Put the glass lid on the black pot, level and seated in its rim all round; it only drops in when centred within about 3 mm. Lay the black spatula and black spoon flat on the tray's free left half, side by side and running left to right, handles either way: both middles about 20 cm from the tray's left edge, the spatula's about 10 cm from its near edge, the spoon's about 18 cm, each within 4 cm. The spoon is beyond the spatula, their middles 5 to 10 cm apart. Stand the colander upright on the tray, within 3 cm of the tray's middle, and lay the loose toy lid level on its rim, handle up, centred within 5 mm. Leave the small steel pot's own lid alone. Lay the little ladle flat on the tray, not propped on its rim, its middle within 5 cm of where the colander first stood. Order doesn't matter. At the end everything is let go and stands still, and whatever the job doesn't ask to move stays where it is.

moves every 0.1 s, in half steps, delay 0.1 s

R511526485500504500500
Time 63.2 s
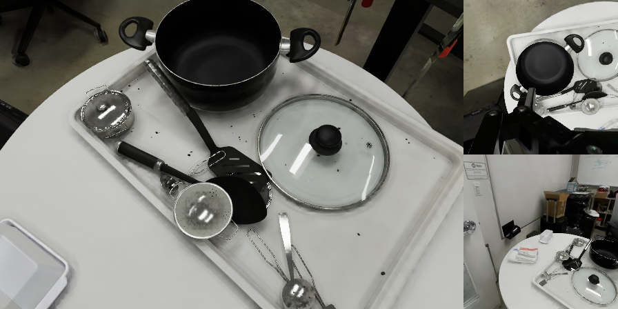C563 R527493388497600494562497422088e643421434

R524552470500508500500
R528590440500516500500
R530616416500522500500
R526632394500526500500
R520640386500530498500
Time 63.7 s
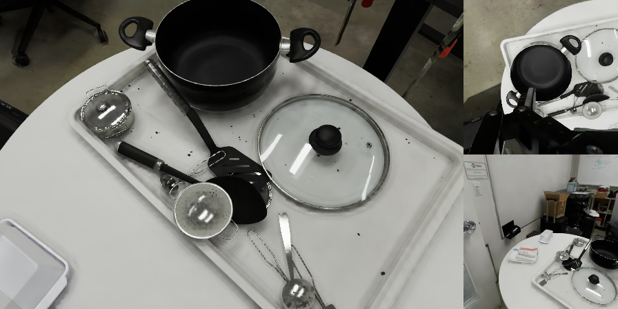C563 R530505381498600496557498418088e641420432

R513644381500530498500
R507644379500532498500
R507646379500532496500
R507648377500532496500
R509652377500532496500
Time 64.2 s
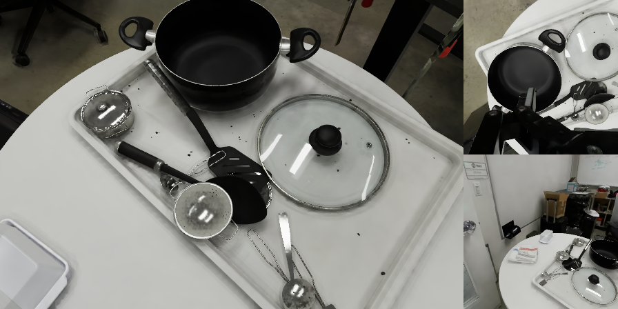C563 R534531360498600497543498410088e629417421

R511654377500532496500
R513658381502532496500
R511660383502532496500
R508664385500532496500
R504668389500530496500
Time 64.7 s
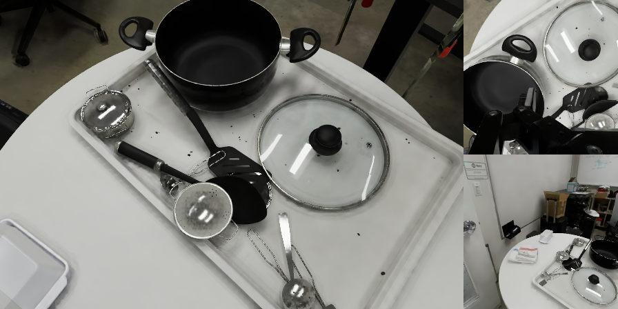C563 R539559340499600498526499403088e609420401

R502674398502528498500
R501680406502526498500
R506674421502522500500
R507670437502520500500
R505640458502518502500
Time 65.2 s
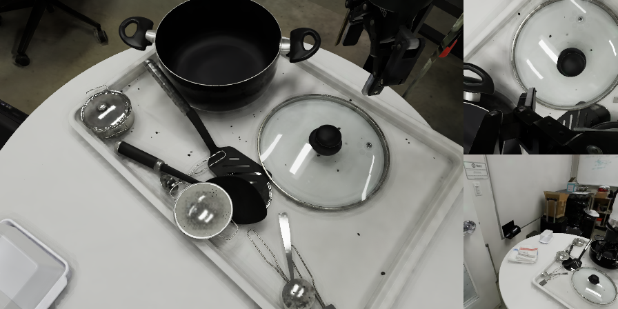C563 R544589325502600499510498401088e590433379

R502610470502514502500
R495564480500510504500
R489530485500506504500
R485506489
R485496491
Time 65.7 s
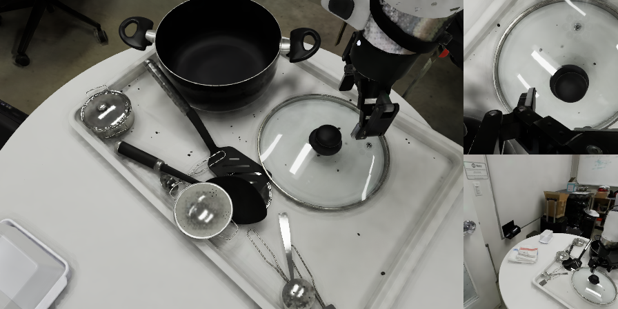C563 R547606321502600500505500400088e584445367

R487494493
R492494495
R494496496
R498498498
hold
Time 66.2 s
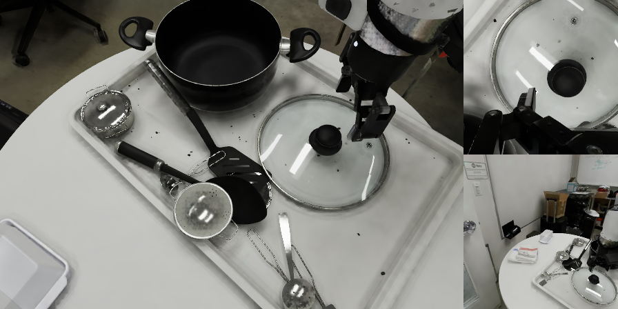C563 R545606320501600500503500400088e584446367

hold
hold
hold
R485524493500500500480
R473548486500500500480
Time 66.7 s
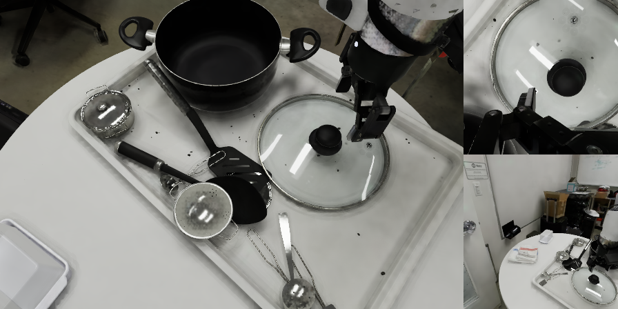C563 R545606320500600500503500400086e584446366

R473574488500500500483
R477596492500500500493
R488590499
R496576502
R498556502
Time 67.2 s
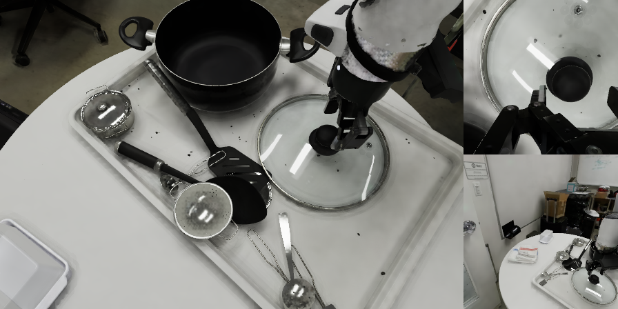C563 R542616320500600500503500400067e580454362

R500542502
R498526500
R496516498
R496510496
R496506496
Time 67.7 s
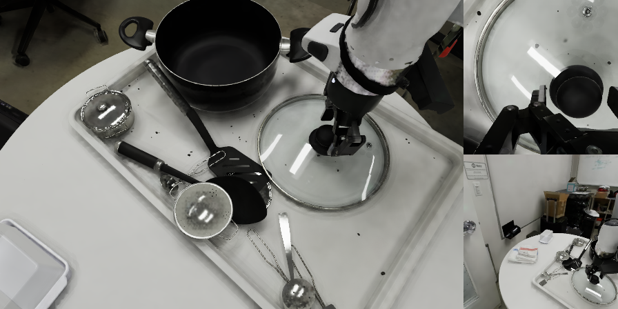C563 R543622320500600500503500400067e578459360

R496506498
R498506500
R498508500
R498506500
R498504500
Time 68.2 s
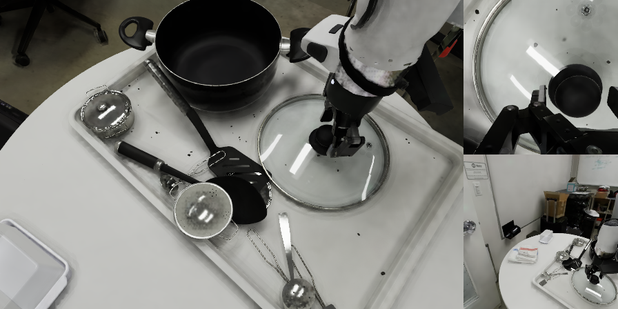C563 R542622320500600500503500400067e578459360

hold
hold
hold
hold
hold
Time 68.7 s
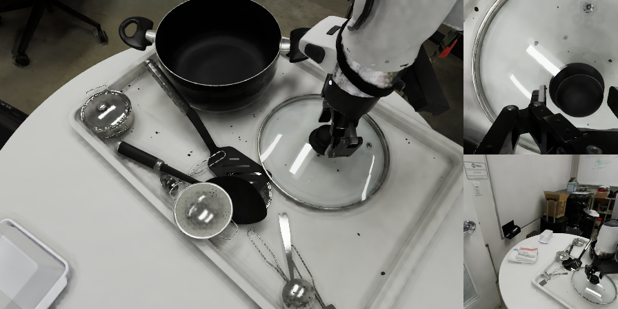C563 R542623320500600500503500400067e578460360

R504498498
R504498498
R504498498
hold
hold
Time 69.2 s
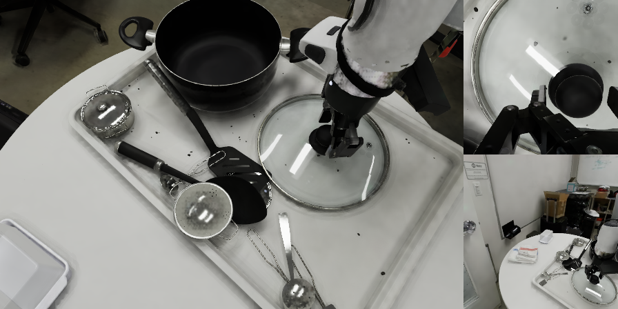C563 R542623320500600500503500400067e577460360

hold
hold
R500498500500500500460
R500498500500500500460
R500498500500500500460
R500498500500500500460
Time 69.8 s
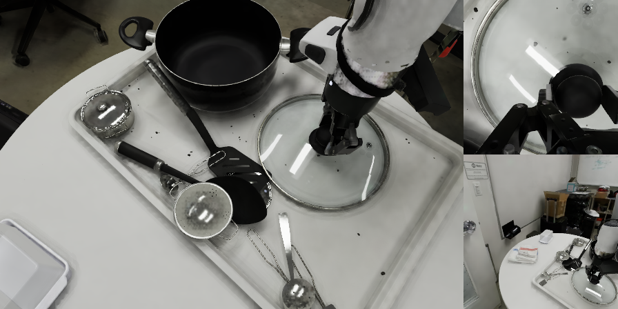C563 R542623320500600500503500400050e577460360

R502496500500500500460
R500496502500500500460
R504480506500500500460
R509464509
R511446509
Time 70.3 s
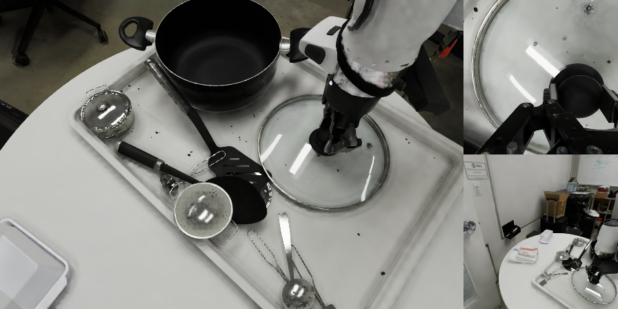C563 R542623320500600500503500400046e578459360

R511430509
R514394503
R516364499
R512338495
R506320494504502498490
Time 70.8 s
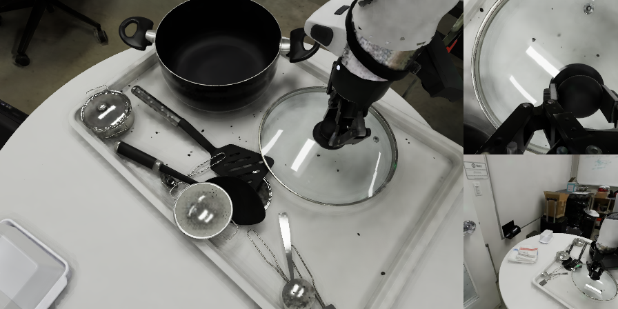C563 R542613319500600498503498400046e581452364

R484340505504518498490
R467366518504534498490
R442412552504540498490
R424448580504542500490
R406476605504540500490
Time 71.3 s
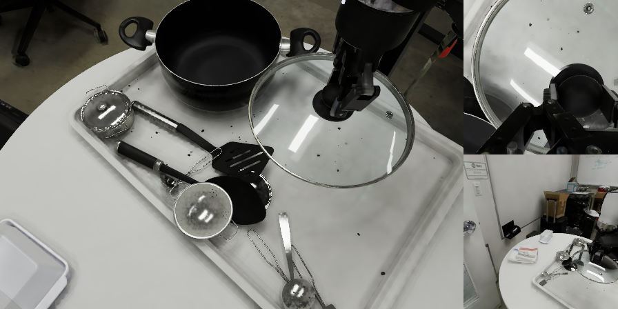C563 R535590319500600498491498400046e587438374

R395490620504538498490
R389496625502536498490
R387500623502532498490
R385506621502530498490
R382510615502526498490
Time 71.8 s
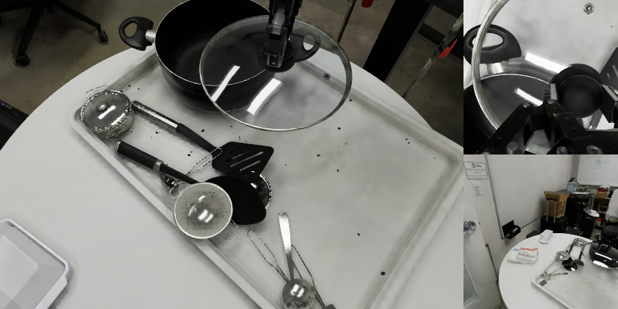C563 R515590342500600499469499405046e581438381

R388510613502524498490
R392508614502522498490
R413504597500518498490
R430500579500514498490
R457496543500508498490
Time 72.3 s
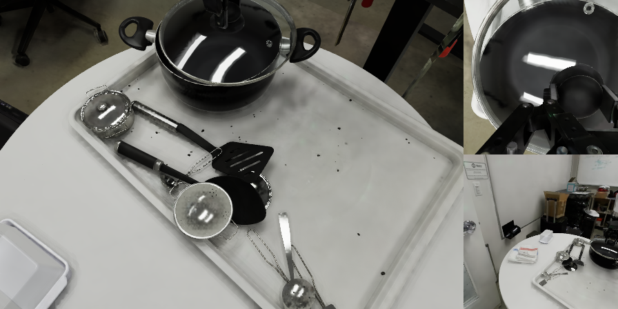C563 R497593365499600499455499411046e572442387

R477494514
R488492495
R493490488
R493490490
R493490492
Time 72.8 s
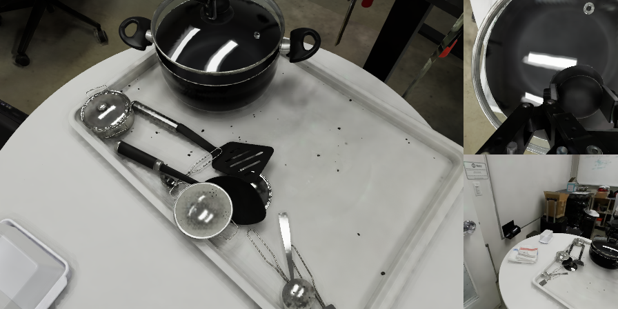C563 R493593370500600499453499412046e570443389

R496494496
R498496500
R500498504
R500500506
R500500504
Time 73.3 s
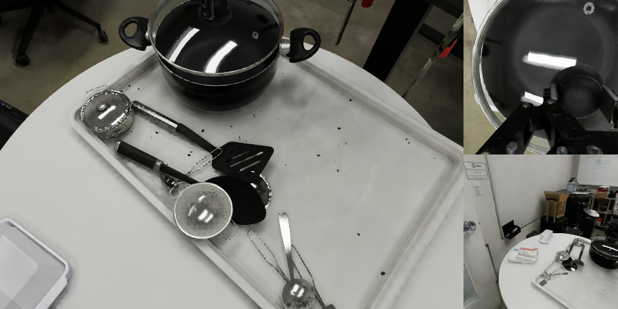C563 R492592368500600499454499411046e570443389

hold
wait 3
R502512498
R500524496
R500528498
R498530496
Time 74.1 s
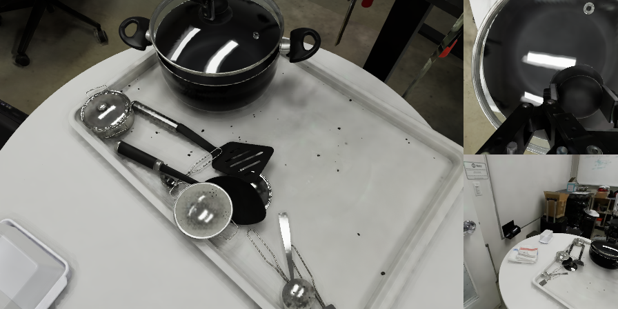C563 R493593369501600499453500412046e569443388

R494528494
R492526495
R489524493
R489524493
R489518491
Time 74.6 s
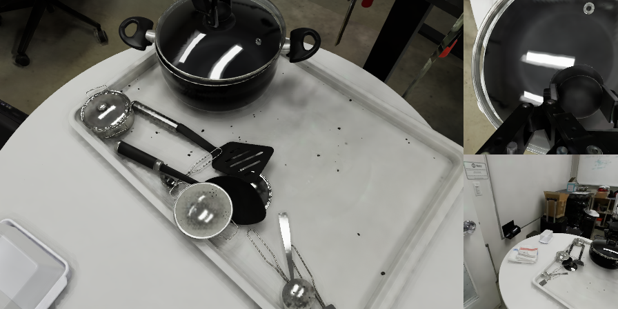C563 R494597369502600500453501412046e568445387

R489516491
R489516493
R489516493
R489516493
R489516493
R491516493
R496516494
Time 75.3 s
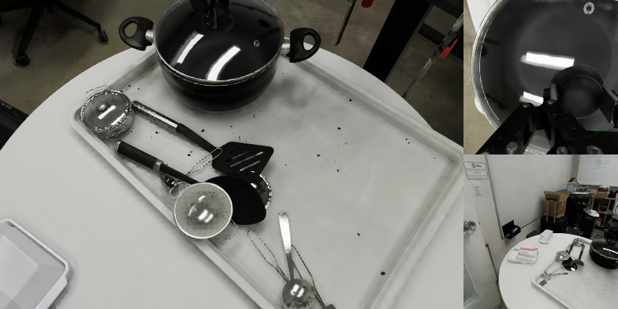C563 R493598369501600500453500412046e567446387

R498514496
R500512498
R500502504
R502500504
R502500504
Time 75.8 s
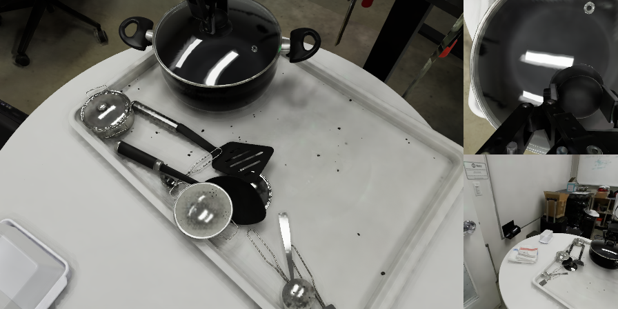C563 R492600368499600499453499412046e566447387

R502500504
R502500504
R502500504
R502500504
R502500504
R502500504
R502500504
R502498504502500498522
R502498504502500498522
R502498504502500498522
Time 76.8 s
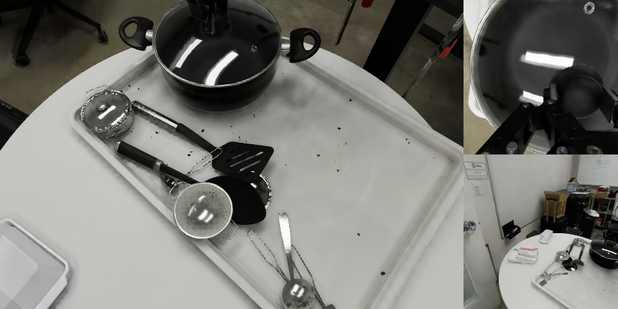C563 R492600368499600499453499412049e566447387

R504496504502500498515
R514464505502500498506
R525430508
R538414493
R551402482
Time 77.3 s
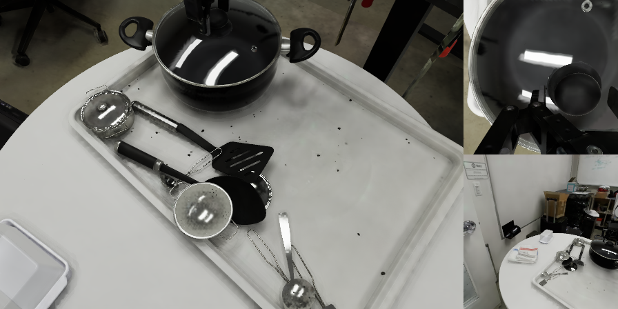C563 R492598368499600498453498412067e567447386

R568416439506502504500
R579434400511502511500
R580460362515504517500
R574480338518504521500
R546512336518504525500
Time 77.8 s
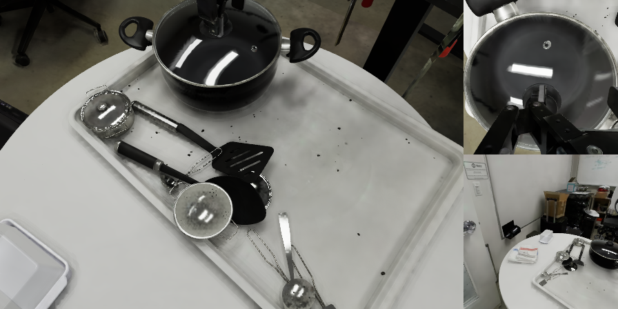C563 R499587351495600501451499413067e577441381

R513540345518504527500
R464586372520506533500
R426622395523506536500
R407642435525506538500
R401648459523504540500
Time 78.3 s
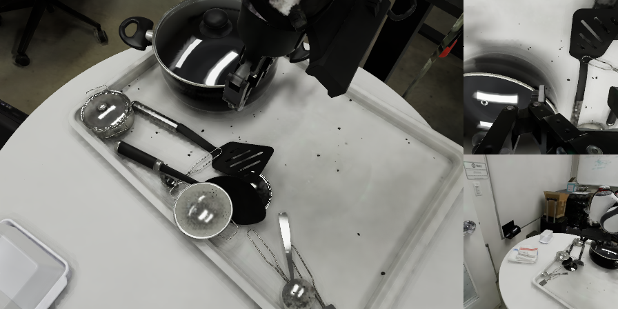C563 R504597323482598511448500415067e586452360

R410624481519502535500
R425594490516500531500
R443548490510498521500
R459512487505496516500
R473488486503496512500
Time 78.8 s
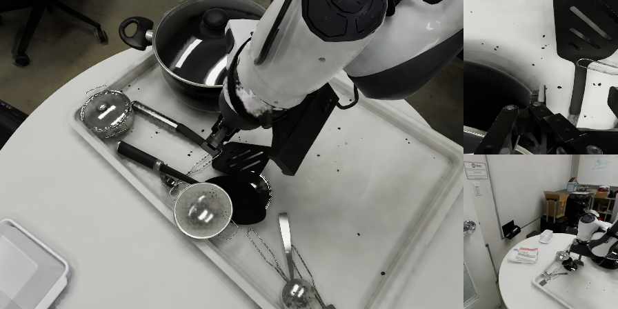C563 R493619322469593522445501416067e585477346

R481476487503496510500
R487476491503498508500
R491478493503498508500
R496484496502498506500
R500490498
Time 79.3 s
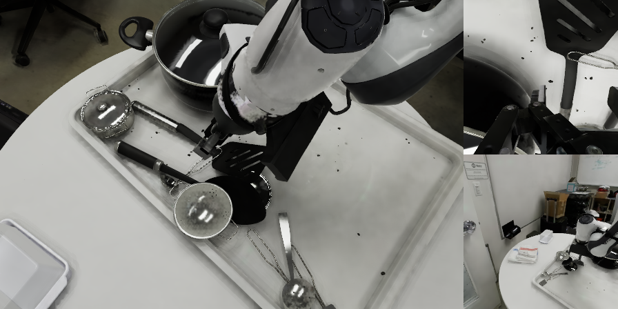C563 R490618320466591522446500416067e586479345

R502494502
R502498504
R502500506
R502500506
R504500506
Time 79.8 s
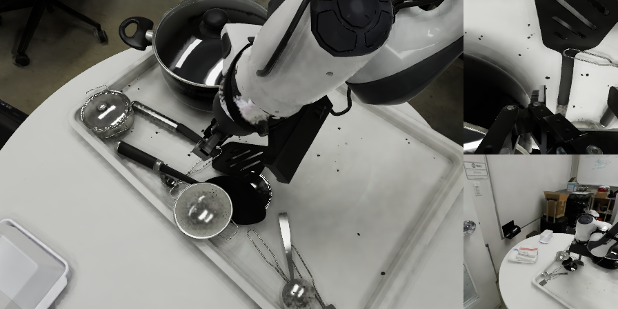C563 R490617320464591522447500415067e587479345

R504500504
hold
hold
hold
R502496498
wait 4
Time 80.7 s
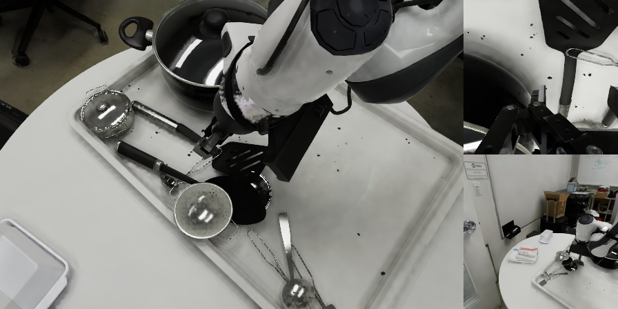C563 R490617320464591522446500416067e587479345

hold
hold
hold
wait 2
R486528497500500498474
R470554498500500500474
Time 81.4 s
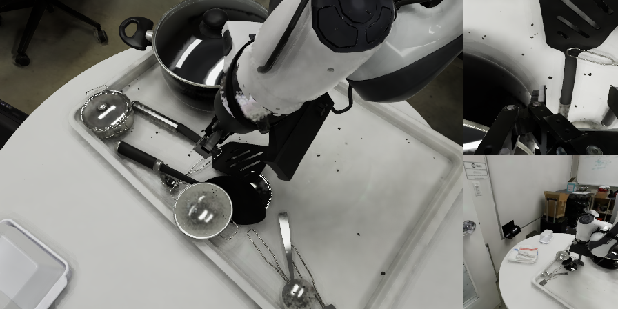C563 R490617320464591522446500416066e586479345

R462572505500500500478
R455586509500500500487
R461578511
R467566509
R474550502
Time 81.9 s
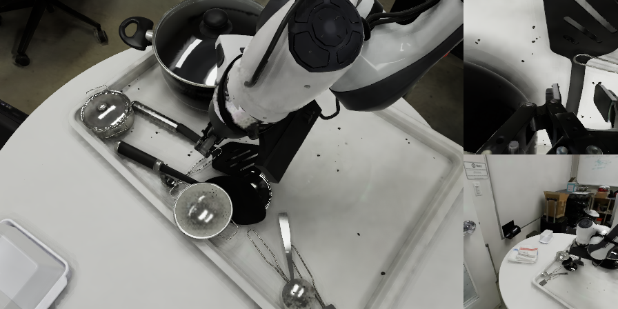C563 R488625323465591523446501416041e583485346

R478542500
R479532494
R481526493
R481522491
R483522493
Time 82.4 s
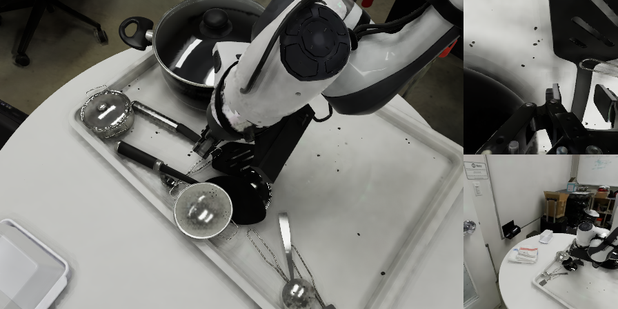C563 R487628325465591523446501416041e582488346

R483522493
R483522493
R486520495
R488516495
R494508494
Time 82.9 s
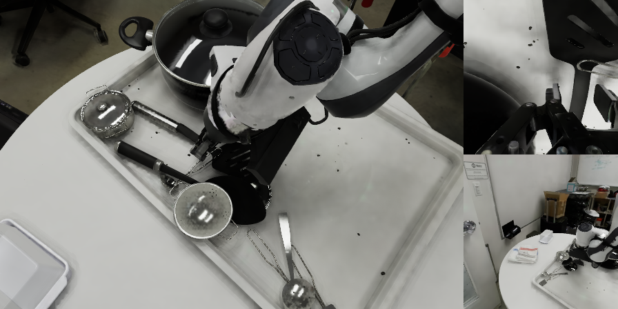C563 R485630324465591523446500416041e581490346

R498502494
R502498496
R504496498
R504494502
R504496504
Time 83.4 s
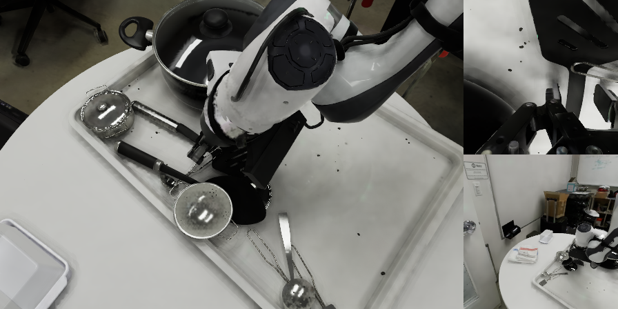C563 R484632323464591522446499416041e580492346

R504496504
R504496504
R504496504
R504496504
R504496504
R504496504500500500460
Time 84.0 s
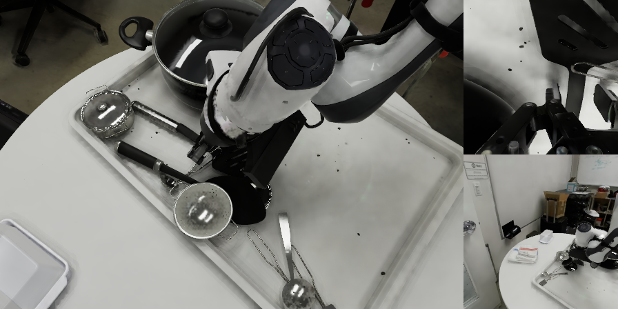C563 R484632323465591522446499416041e580492346

R504494504500500500460
R504494504500500500462
R504494502500500500471
R504494502500500500481
R502494500500500500483
